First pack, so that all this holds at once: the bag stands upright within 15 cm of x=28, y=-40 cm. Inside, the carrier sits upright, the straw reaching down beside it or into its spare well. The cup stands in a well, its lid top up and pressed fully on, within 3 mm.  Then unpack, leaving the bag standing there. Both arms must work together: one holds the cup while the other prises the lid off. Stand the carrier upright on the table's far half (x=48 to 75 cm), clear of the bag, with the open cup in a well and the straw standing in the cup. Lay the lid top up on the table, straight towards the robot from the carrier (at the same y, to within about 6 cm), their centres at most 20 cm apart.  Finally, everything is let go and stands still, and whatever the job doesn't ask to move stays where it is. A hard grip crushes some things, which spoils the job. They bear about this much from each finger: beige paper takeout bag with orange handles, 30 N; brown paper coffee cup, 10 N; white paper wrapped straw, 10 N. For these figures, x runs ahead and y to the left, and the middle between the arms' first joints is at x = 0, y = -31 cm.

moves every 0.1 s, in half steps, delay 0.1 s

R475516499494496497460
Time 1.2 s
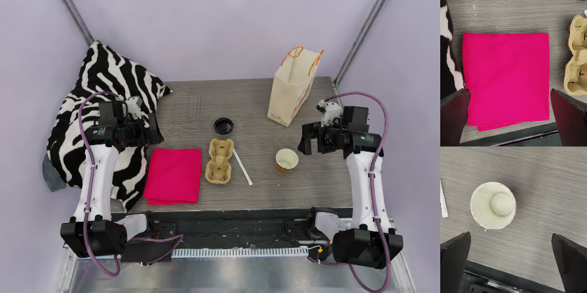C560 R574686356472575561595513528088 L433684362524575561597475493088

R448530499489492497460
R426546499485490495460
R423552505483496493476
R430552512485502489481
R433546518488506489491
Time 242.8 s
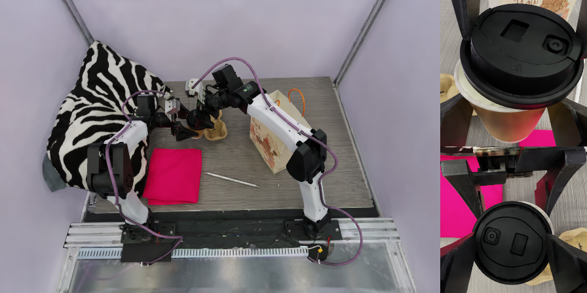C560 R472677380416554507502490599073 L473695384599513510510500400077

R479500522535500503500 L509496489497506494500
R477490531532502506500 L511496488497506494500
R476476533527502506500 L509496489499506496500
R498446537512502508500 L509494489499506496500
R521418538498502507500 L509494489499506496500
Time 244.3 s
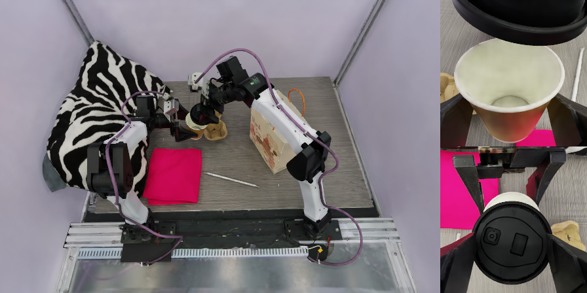C560 R476669381417555509501486599073 L473695383599511508508498400076

R494476505508498506500 L500494506
R496482501507500505500 L500494506
R499490501 L500496503
R503496500
R504498499
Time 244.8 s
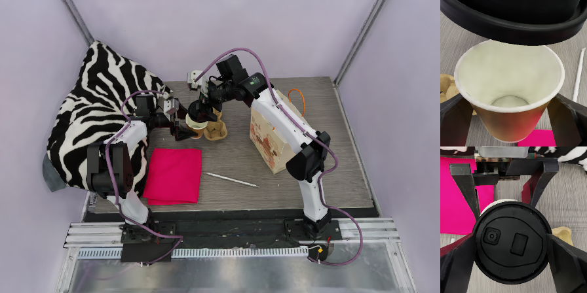C560 R474667382415552510501482598073 L473694383599511508508498400076

R506500497
R504500496
R504500496
R506500497
R506500497
R506500497
R504498496
R504496496
R503496497
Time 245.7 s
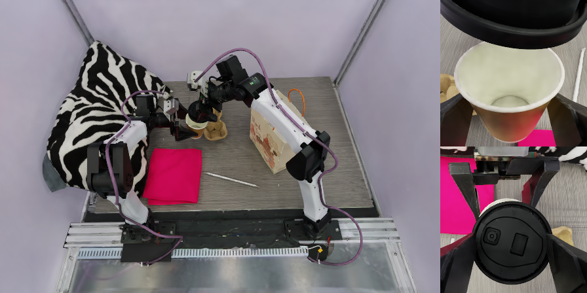C560 R474668382415552510501483599073 L473694383599511508508499400076

R504496499
hold
hold
hold
hold
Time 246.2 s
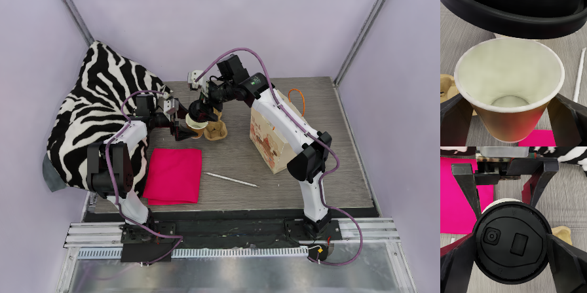C560 R475667382415552511501482598073 L473694383599511508508499400076

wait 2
L490516525497492500500
L480528550496484501500
L472540568494480503500
L480548585493476504500
L488542597496474504500
L493526603503474506500
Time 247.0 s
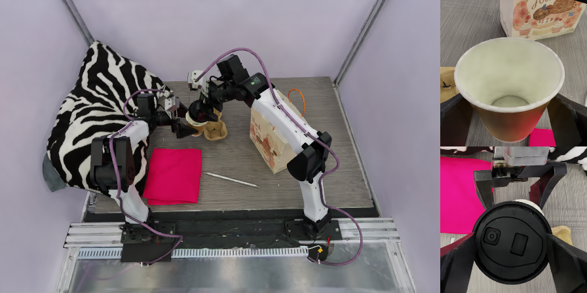C560 R475667382415552511501482598073 L472700390598512513514495401076

L506508611508472503500
L518498613510470502500
L529496606510470499500
R500532497496508498500 L537500607509468495500
R502562496493518498500 L536500608509464492500
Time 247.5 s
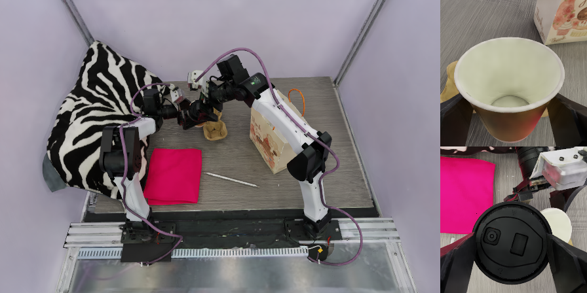C560 R475667382415552511501482598073 L475705406596513526526495404076

R502578496490526498500 L533498608510462491500
R496562501497532503500 L530506602513460491500
R487542506505534509500 L528512596518458490500
R485536508507534510500 L524518589519458488500
R488538508505534512500 L511506571516466491500
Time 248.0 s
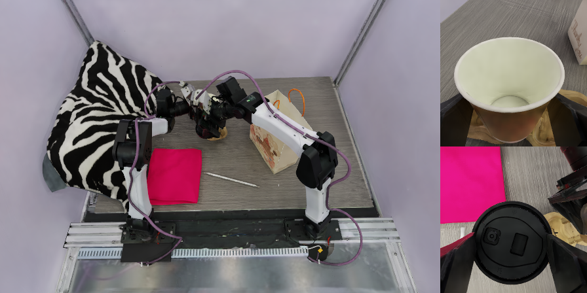C560 R479689377423562515514493599073 L483711420590510541542496409076

R488540511506536513500 L499488552516474494500
R491544508505536514500 L490474539514482495500
R496544504506536516500 L488476532513486496500
R497540506506536519500 L492480526511490498500
R498532507507536520500 L492482524509490498500
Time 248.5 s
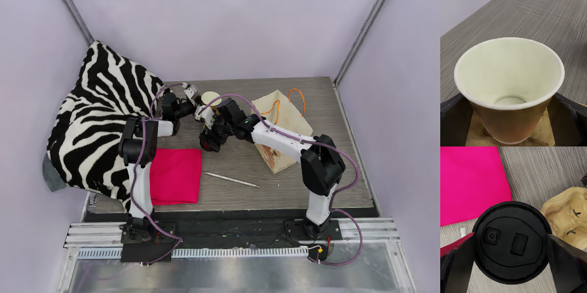C560 R482706374428564527532496595073 L485713425587506549550498413076

R502532509510538523500 L492486521507492499500
R505532512513538523500 L494492514504494499500
R506528513513536523500 L497498508
R496504520514528522500 L497502503
R489494526514526522500 L497504500
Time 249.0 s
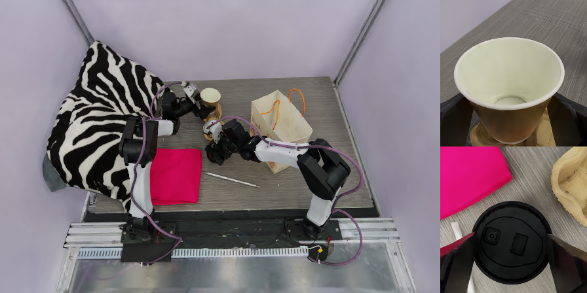C560 R488721370433563539550498587073 L484711428585503553553501415076

R482488527516522521500
R483498523513520518500
R486504518511518515500
R489508518508516512500
R491512517507514510500
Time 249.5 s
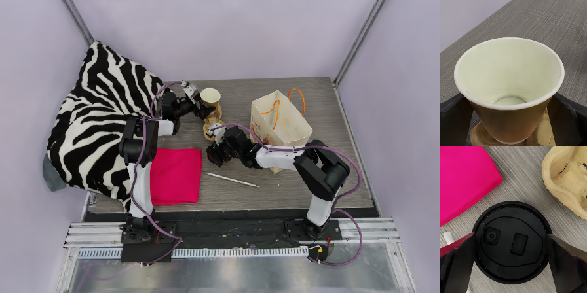C560 R488723371434557549559498581073 L484711428585503553553501415076

R489516515505512509500
R489522512504510507500
R490526509503510506500
R491526508503510506500
R491518508504508504500
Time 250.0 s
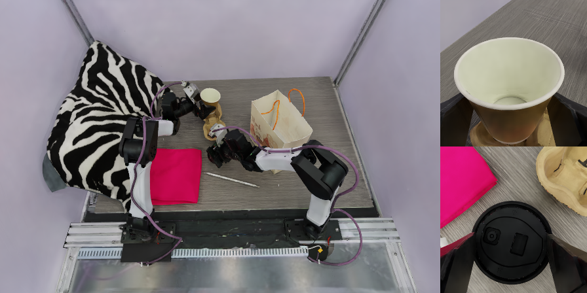C560 R488725372436555553563498578073 L484711428585503553553501415076

R490512509504506504500
R488508511504504504500
R490508509503504503500
R490510509
R491510508
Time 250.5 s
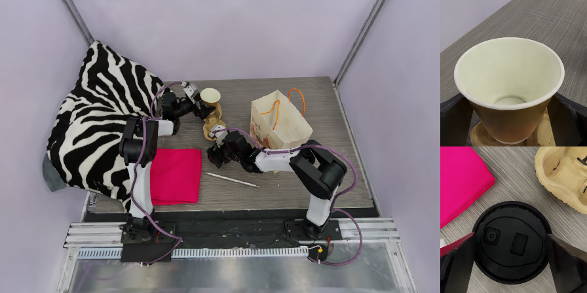C560 R488726372436554555564498577073 L484711428585503553553501415076

R490510507
R491500505
R493492507
R494490505
R497492506
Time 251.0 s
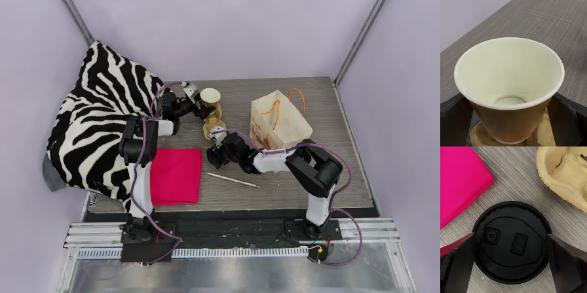C560 R488728372437554556565498576073 L484711428585503553553501415076

R497494503
R497494503
R499494501
R499496501
R499496501
R499496501
R499496501
hold
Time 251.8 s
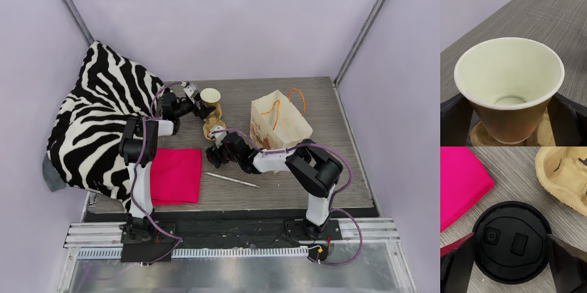C560 R487728373437553556565498576073 L484711428585503553553501415076

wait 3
R501514499 L500524500
R501526499 L500542503501500499500
R501528499 L500546503
R501530499 L500556503
R503526497 L500548500
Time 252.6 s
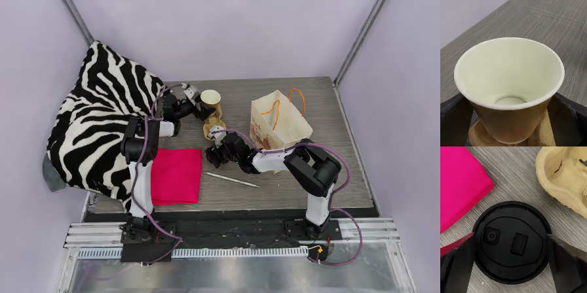C560 R487729373437553556565498576073 L484715428585503553553500415076

R504522496 L500534503504500496500
R504522496 L500528503
R506524495 L500528503
R507524493 L500520500
R509526492 L500516500
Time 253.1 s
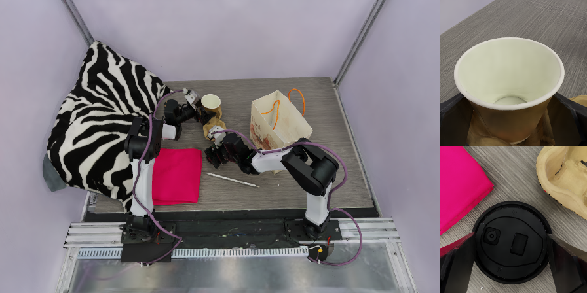C560 R486730374436552557565498576073 L484722428585502553553500415076

R509528492 L500516500
R510530493 L500520500
R510530491 L500526500
R510530491 L501524499
R512526489497498497515 L500516500
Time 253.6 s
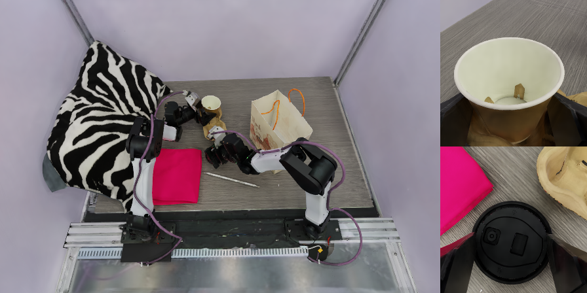C560 R486730374436552557565498576073 L484724428585501553553500415076

R512526489497498497515 L500510500
R512526489497500497513 L500508500
R512526489 L500508500
R510524491 L500510500
R506516495 L500510500
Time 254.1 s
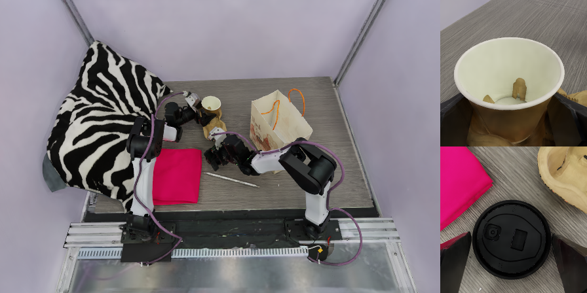C560 R487732373436553556565498576087 L484724428585501553553501415076

R501504499 L500506500
L500506500499502501514
L501506499499502501511
L500506500499502501509
hold
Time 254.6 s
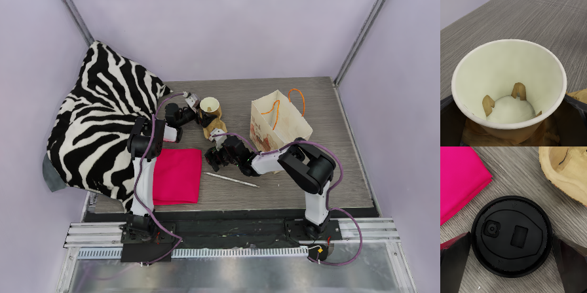C560 R487733373436553556565498576087 L484725428585500553553501415086

hold
hold
hold
hold
hold
hold
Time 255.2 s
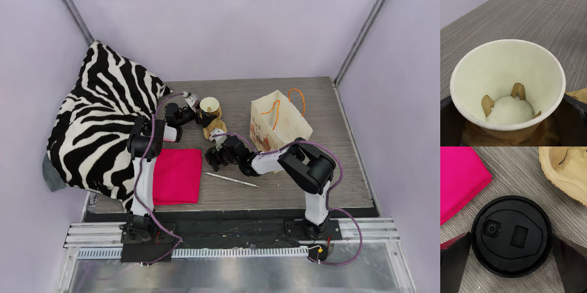C560 R487733373436553556565498576087 L484725428585501553553501415087

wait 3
R503496500 L493494495
R501492499 L488486492
R501472499 L463476477
R501452499 L441466462
R501446499 L436462458
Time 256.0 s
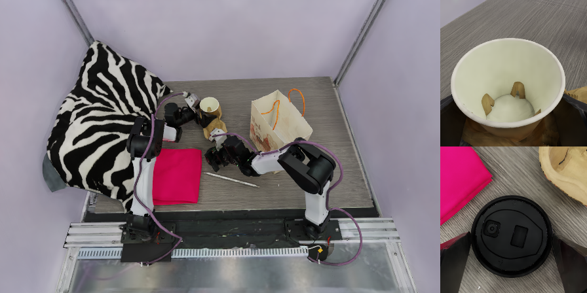C560 R487733373437553556565498576087 L483725427585501552552500415087

R497436497495494491494 L430450455
R489424499492490485494 L436438453
R484422503492488485488 L450434454506502497500
R485432495492486483488 L456412454506496500500
R491450481490484480488 L457402455504486504500
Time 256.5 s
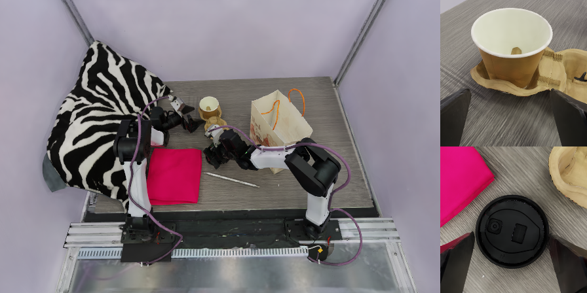C560 R487728373440561552564497577077 L469723420584504554554496416087

R493464474487482474488 L456398448498478507500
R491466478491484481488 L466412466503482506500
R488472478491484481488 L461424468500476506500
R490486474488484478488 L454442464494472508500
R487490471487482474488 L445450448485468508500
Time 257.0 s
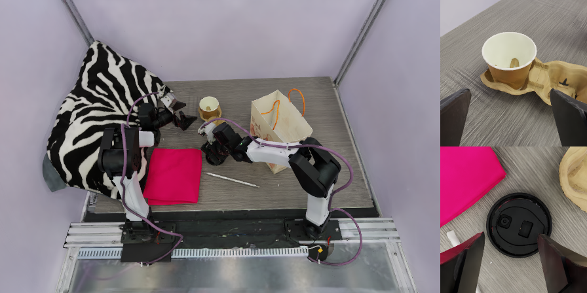C560 R486724370445571544558496581056 L462708412580507560560498420087

R489492475490486480488 L455446462493474507500
R493494474488484478488 L454438464497474508500
R496496471487486477488 L453448459494472508500
R490492474487484474488 L448454445487470509500
R490490477490486480489 L457460455491476508500
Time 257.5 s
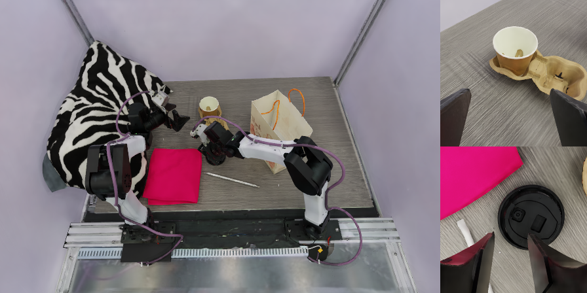C560 R484725366452581534552495585035 L455699405571514569570496429087

R494490473488486478493 L455454457493474507500
R497492473487486477500 L454462452488472508500
R494490473487484474500 L446460443484470509500
R496490477490486480500 L454464452490474507500
R500490473487484477500 L453460454491474508500
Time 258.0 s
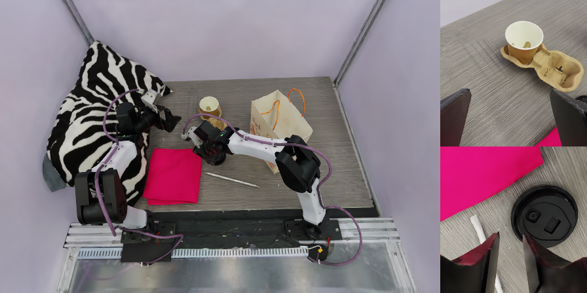C560 R480726363460588526546495589026 L447688397560521577580495440087

R504488472486484475500 L451460455488474508500
R497484473486484472500 L444450450487470509500
R501486475488486478500 L455442462497476508500
R506488468486486475500 L455434459498474510500
R512488468484486474500 L453440457495474510500
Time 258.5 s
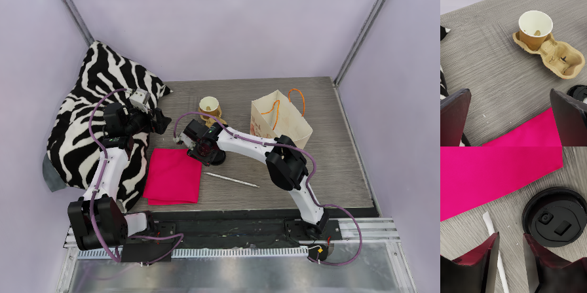C560 R478726359469594517540496592026 L439681389549529582587495451087

R506484471484484474500 L446442452491470511500
R507486472487486477500 L454444461495476510500
R513486470487486477500 L461450463497478508500
R517484471488488478500 L465462467495480507500
R514482477488488481500 L466466469495482507500
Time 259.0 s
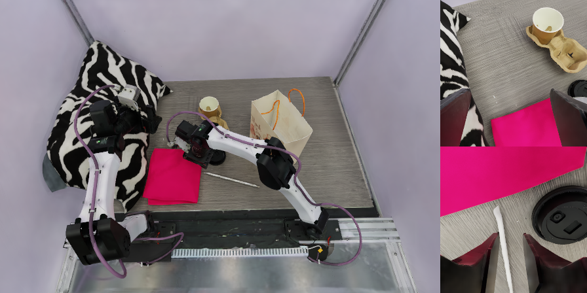C560 R476726356479597510534498594026 L432673382538535586592496461087

R515484478490490482500 L470462473500482508500
R515484478491490484500 L474460477502486509500
R515486478492492485500 L477462480504488507500
R514484479492492488500 L480464483505488506500
R511484482493492490500 L481466485505488506500
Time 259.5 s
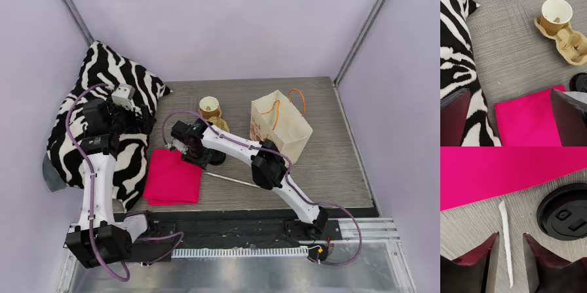C560 R477726355486599505531499595026 L428670378531541586595496468087

R511484485493492490500 L482464486507490507500
R511484485493492490500 L482460486508490506500
R511486485495492491500 L482462489511490506500
R514486485495494491500 L488468492510492505500
R514484485496494493500 L490472495510494505500
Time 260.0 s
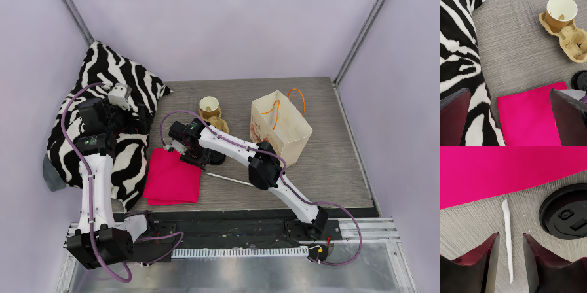C560 R476726354489599503530500596026 L426668376528543586596496471087

R511484488496494496500 L490472498510494505500
R508486490497496497500 L492472500511494506500
R506492495 L492470500512494505500
R502494496 L493472501512496505500
R499496499 L496476501511498503500
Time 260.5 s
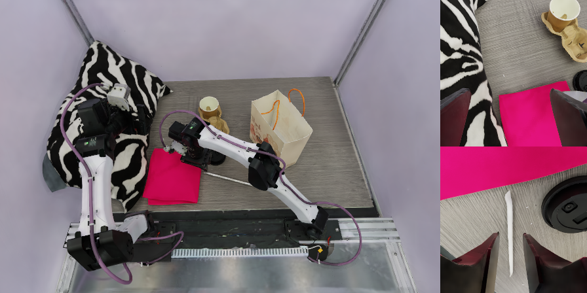C560 R478724353492600502528501596026 L426667375526543587596497473087

L497482506507498502500
L498490507
L498496507
L500502506
L501506504
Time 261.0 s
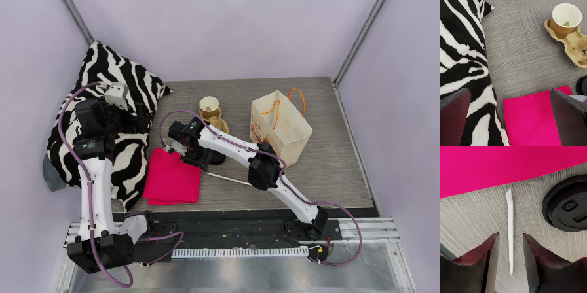C560 R478724352492600501527501596026 L425664375524539589597500474087

L501506501
L501506501
L501506499
L501504499
hold
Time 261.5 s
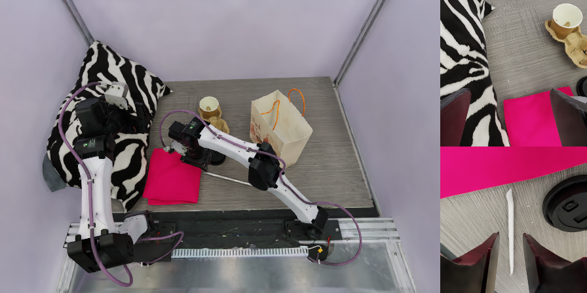C560 R478724352492600501527501596026 L425664375524539589597500474087

hold
L501504499
L501504499
R510526496498500489500 L501504499
R516546494494500478500 L501504499
R520556493493500474500 L501504499
R525562491493502474500 L501504499
R530552492494502478500
R524536497498502486500
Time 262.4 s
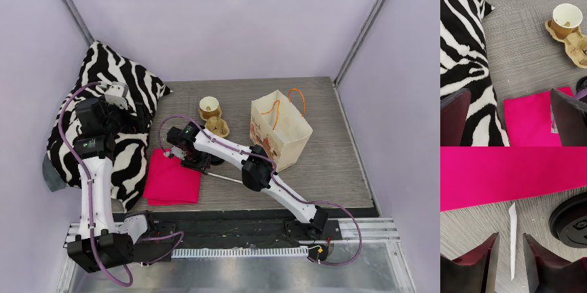C560 R478732351499600497527503596026 L425664375524539589597500474087

R521532500501502489500
R517532501502502490500
R512530505503502492500
R508522506503502494500
R507524507503502494500
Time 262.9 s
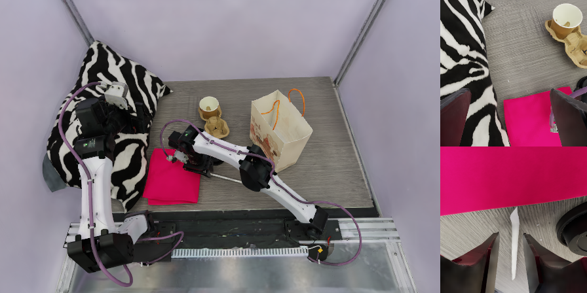C560 R480736350504600495527504596026 L425664375524539589597500474087

R508530503503502494500
R508528503503502494500
R510528502503502494500
R507518505
R505516506
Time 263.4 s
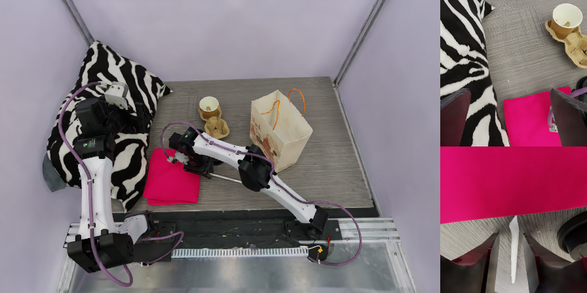C560 R481739350505600495527504596026 L425664375524539589597500474087

R507510505
R505508506
R505508506
R505508506
R505508506
R507508505
R507508505
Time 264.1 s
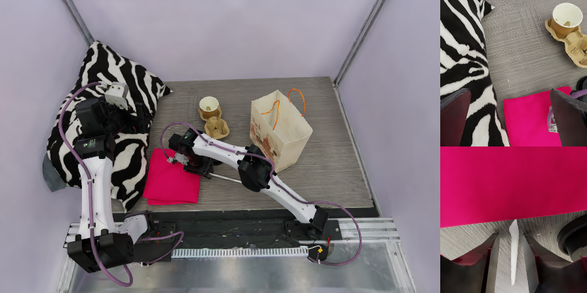C560 R481739350506600496526502596026 L425664375524540589597500474087

R506508503
R506508503
R506508503
R506508503
R504508502
R504508502
R504508502
R504508502
R503508500
R503506500
R503508500
R503506500499502499494
R503508500499502499494
R503506500499502499488
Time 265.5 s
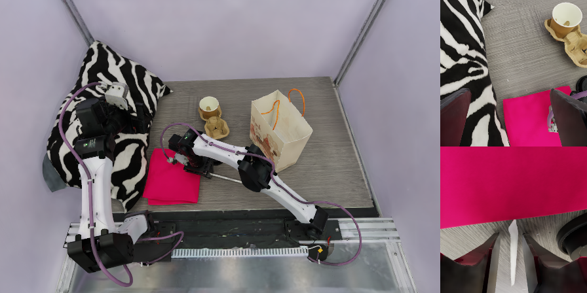C560 R481739350506600498527501596023 L425665375524540588597500474087

R501506499497502500488
R501506499497500500490
R501504499497500500495
R501504499
R502504496
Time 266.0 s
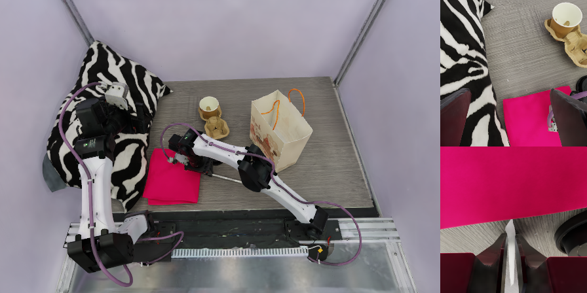C560 R481739351506600499527499596009 L425665375524540588597500474087

R502504496
R502504496
R502504496
R502504496
R502504496
R502504496
R502504496
R502504496
R502504496
R502504496
R502504496
R502504496
R502504496
R502504496
R502480496
R502454496
R499420496498500507500
R497386497501500516500
R506382497510506523500
R507374502518510532500
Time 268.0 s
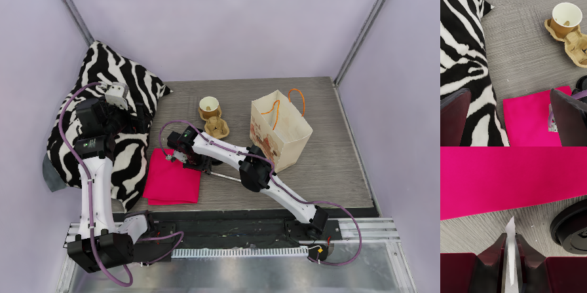C560 R480735351504600499527499596008 L425665375524540588597500474087

R502362517530516543500
R482358540540518553500
R474372561545522556500
R479388570544522552500
R485394579544522549500
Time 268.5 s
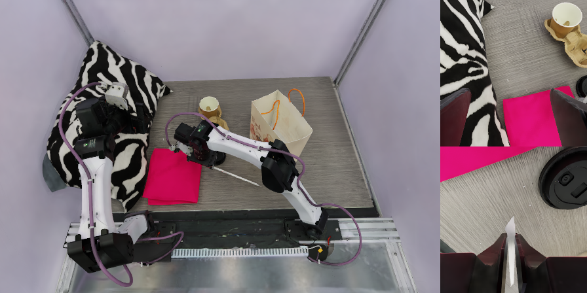C560 R483718352488598512535493594008 L425665375524540588597500474087

R485388581544522549500
R486378586547522552500
R487370587548522553500
R488366589548522553500
R488364589548522553500
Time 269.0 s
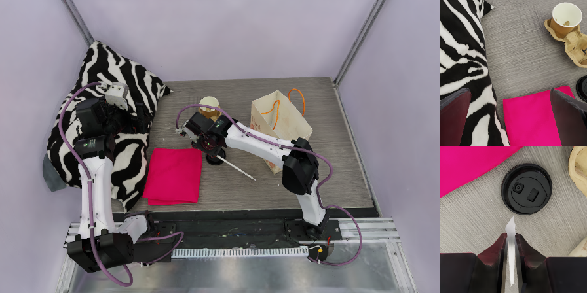C560 R484707363470589534548483586008 L425665375524540588597500474087

R488364589550522552500
R491364586550522552500
R491360586550522552500
R493354587551522554500
R492372569540518545500
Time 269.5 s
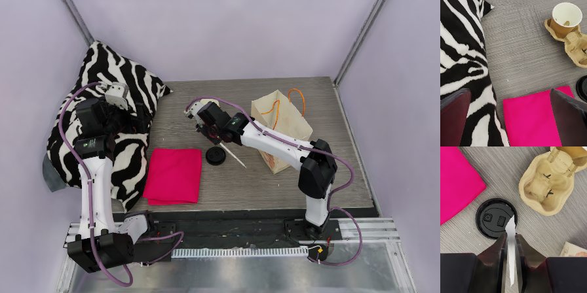C560 R485695375458572555561478576008 L425665375524540588597500474087

R495370566540518545500
R497366565542518546500
R502358568547520549500
R506346573551522554500
R504358558543518545500
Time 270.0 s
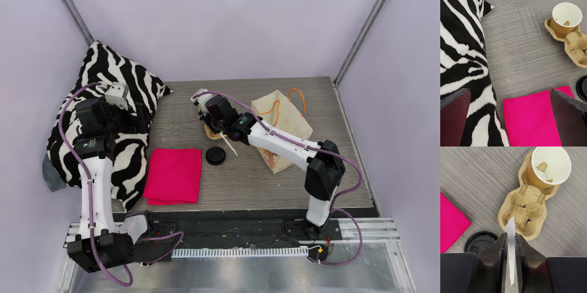C560 R485686386453554570572477566008 L425665375524540588597500474087

R504352555544518546500
R506348557546518548500
R511342560550520552500
R513358547542518543500
R515352546544518546500
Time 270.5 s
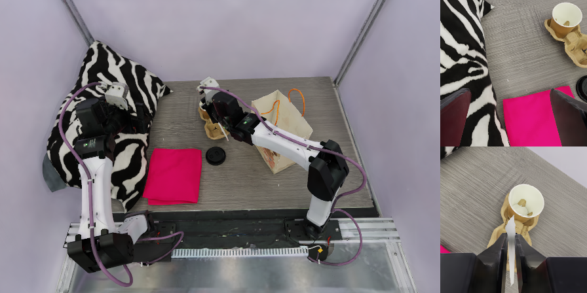C560 R485675395453532582581480555008 L425665375524540588597499474087

R515346546546518548500
R517340552550520552500
R518360543540516545500
R519366545540518545500
R516374548540518545500
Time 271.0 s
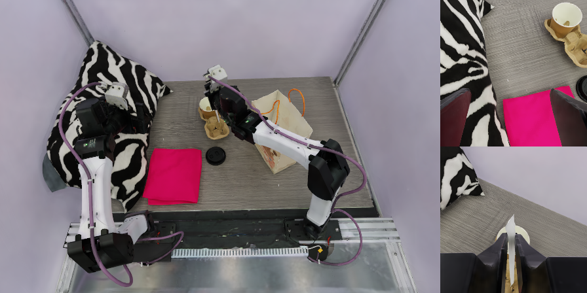C560 R486660403457507590589487544008 L425665375524540588597499474087

R511394539535514536500
R510410529528510528500
R511414515522506521500
R511412506520504519500
R510418505518504516500
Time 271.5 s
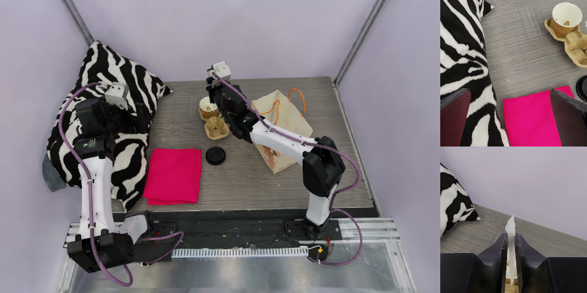C560 R486656408462495592592492538008 L425665375524540588597499474087

R510422505516504515500
R508432503513502515500
R508452503509502510500
R506480500
R503496497
